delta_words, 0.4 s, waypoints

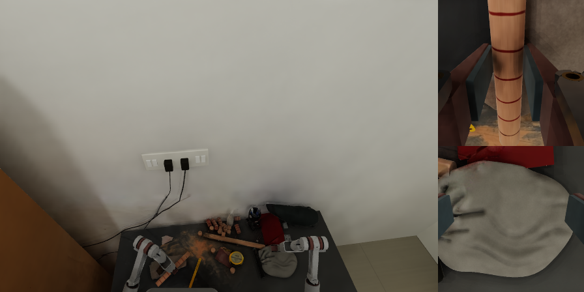R 345 1181 440, 1 96 29, 100 -2 2, 78. L -195 1234 365, 10 99 11, -72 0 69, 22. Camera 1275, 2 72 70, 100 -2 0

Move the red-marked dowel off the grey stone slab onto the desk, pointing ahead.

R right 0 tipaway 0 L left 27 up 44 away 3 tipnear 1 ccw 8 close 10
